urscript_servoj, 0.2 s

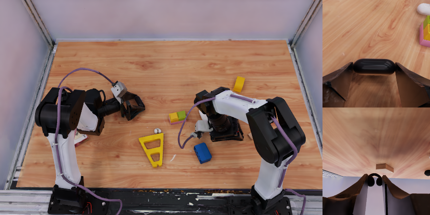R joints 31 106 64 -63 19 -56, 247 -258 40, -5 -41 -91, 100 -2 -5, 25. L joints -6 122 38 72 54 5, 393 125 37, 49 -86 -12, -86 -50 9, 68. Camera -160 -5 943, 50 3 -86, 2 -100 -3
servoj([0.5337, 1.8530, 1.1172, -1.0978, 0.3241, -0.9804]) # right
rq_move(184) # right
servoj([-0.1126, 2.1263, 0.6635, 1.2561, 0.9395, 0.0839]) # left
rq_move(65) # left

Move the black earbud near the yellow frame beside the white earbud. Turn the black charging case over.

servoj([0.5264, 1.9059, 1.1136, -1.0083, 0.3572, -1.0181]) # right
rq_move(255) # right
servoj([-0.1005, 2.1959, 0.6651, 1.4020, 0.9420, 0.0923]) # left
rq_move(179) # left
